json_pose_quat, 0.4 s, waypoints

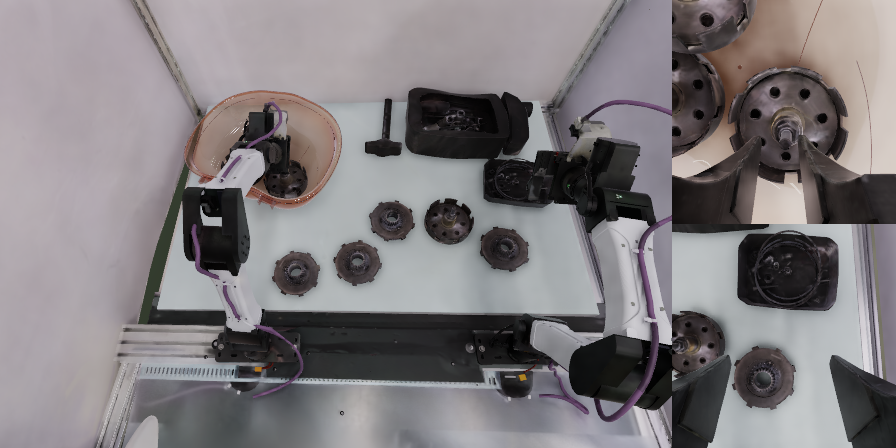R 309 -356 229, 77 -7 -64, -9 -100 0, 85. L 474 282 94, 62 -5 -78, -10 -99 -2, 31. Camera -156 64 950, 46 6 -88, 2 -100 -6
{"right": {"position": [0.309, -0.356, 0.229], "rotation": [0.017, 0.904, -0.041, 0.424], "gripper": 0.085}, "left": {"position": [0.474, 0.282, 0.094], "rotation": [0.006, 0.942, -0.051, 0.331], "gripper": 0.031}}

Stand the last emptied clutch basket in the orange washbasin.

{"right": {"gripper": 0.086}, "left": {"position": [0.493, 0.285, 0.132], "rotation": [-0.004, 0.935, -0.048, 0.350], "gripper": 0.032}}
